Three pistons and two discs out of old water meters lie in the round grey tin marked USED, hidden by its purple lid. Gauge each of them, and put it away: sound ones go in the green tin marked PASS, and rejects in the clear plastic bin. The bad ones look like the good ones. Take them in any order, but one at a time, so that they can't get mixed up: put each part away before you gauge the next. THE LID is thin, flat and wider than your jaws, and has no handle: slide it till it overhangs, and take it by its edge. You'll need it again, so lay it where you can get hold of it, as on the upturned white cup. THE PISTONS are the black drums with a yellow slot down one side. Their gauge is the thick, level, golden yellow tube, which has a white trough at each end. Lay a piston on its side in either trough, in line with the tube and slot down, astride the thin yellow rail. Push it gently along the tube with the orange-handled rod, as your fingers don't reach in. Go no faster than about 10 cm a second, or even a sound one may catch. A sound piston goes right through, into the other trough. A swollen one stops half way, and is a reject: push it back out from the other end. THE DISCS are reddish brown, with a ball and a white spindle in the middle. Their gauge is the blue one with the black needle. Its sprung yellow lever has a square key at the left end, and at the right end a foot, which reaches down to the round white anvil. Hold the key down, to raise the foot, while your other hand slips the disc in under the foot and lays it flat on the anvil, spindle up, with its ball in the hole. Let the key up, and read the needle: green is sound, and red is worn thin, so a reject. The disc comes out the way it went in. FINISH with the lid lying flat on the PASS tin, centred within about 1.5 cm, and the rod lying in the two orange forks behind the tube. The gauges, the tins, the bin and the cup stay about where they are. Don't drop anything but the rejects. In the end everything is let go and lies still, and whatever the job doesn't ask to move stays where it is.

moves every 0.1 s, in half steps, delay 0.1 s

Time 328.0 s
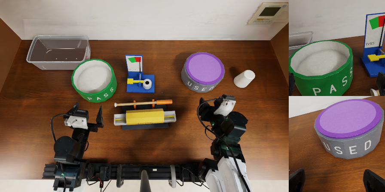C566 R568662315499541591597523491068 L442650305511509599599509488093

R529478565488502541500
R531482563486504541500
R531488563484504541500
R531490563482504539500
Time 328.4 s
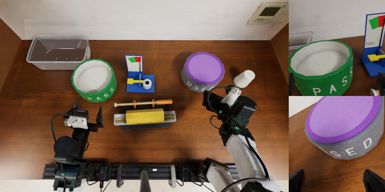C566 R574665325491554584589543482068 L442650305511509599599509488093

R533490563482504539500
R535490564484504539500
R535492564484504539500
R535494564482504539500
